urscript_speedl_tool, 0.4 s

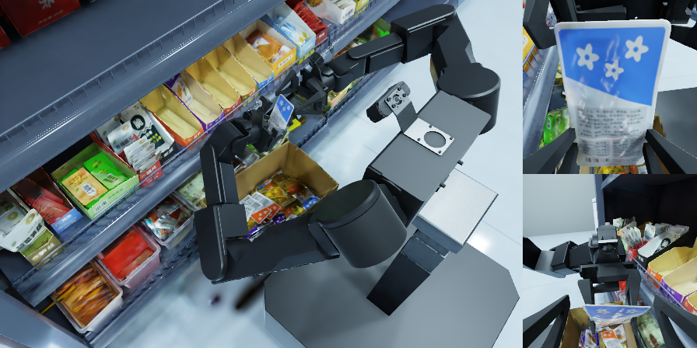R 71 768 749, -82 6 -56, -56 4 83, 83. L 41 845 728, 70 42 57, 63 0 -78, 57. Camera 1455, 0 83 56, 100 0 0

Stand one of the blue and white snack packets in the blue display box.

speedl(in_tool([0.001, -0.001, 0.000, -0.01, 0.00, 0.00]), a=5) # right
rq_move(59) # right
speedl(in_tool([0.000, 0.000, 0.000, 0.00, 0.00, 0.00]), a=5) # left
rq_move(119) # left
